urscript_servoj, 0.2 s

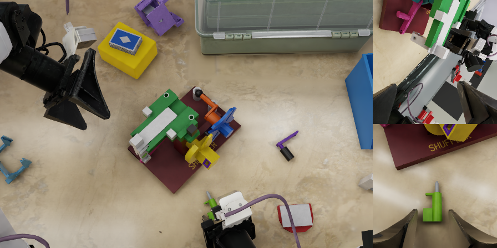R joints 86 90 16 32 54 39, 134 -48 22, 83 38 -42, 40 -92 -3, 45. L joints -1 113 95 -86 48 15, 290 184 174, -19 -74 -64, -8 -64 76, 89. Camera 1 1 849, 38 1 -93, 0 -100 -1
servoj([1.4943, 1.5761, 0.2737, 0.5587, 0.9508, 0.6720]) # right
rq_move(127) # right
servoj([-0.0098, 1.9641, 1.6533, -1.5016, 0.8432, 0.2535]) # left
rq_move(2) # left

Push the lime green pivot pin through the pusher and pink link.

servoj([1.4966, 1.5797, 0.2751, 0.5639, 0.9552, 0.6560]) # right
rq_move(125) # right
rq_move(1) # left
